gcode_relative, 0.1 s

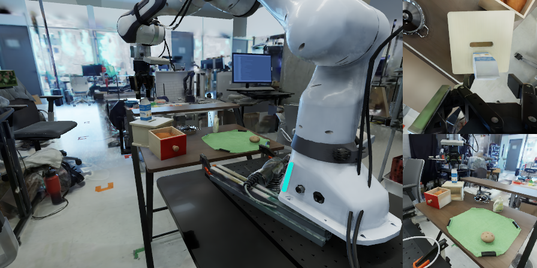R 711 296 220, 0 1 -100, -69 72 1, 66. Camera -311 396 350, 89 -34 -30, -35 -94 0

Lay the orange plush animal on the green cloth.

G91 G1 X-14.2 Y-4.8 Z-0.1 A0.1 B-0.3 C-1.5 S66.2
